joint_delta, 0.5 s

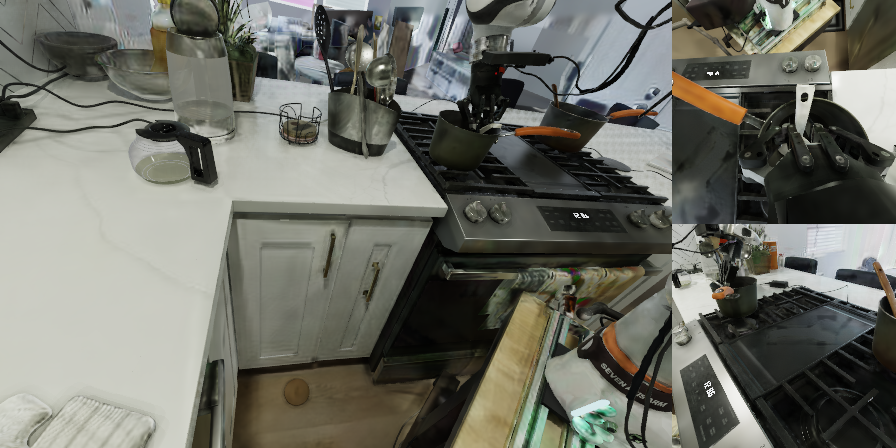R joints -27 18 -6 -90 0 83 8, 448 -290 130, -39 19 -90, 64 76 -12, 19. Camera 267 555 380, 44 -64 -63, -74 -65 16

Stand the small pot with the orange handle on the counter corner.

R496505500512524497479519
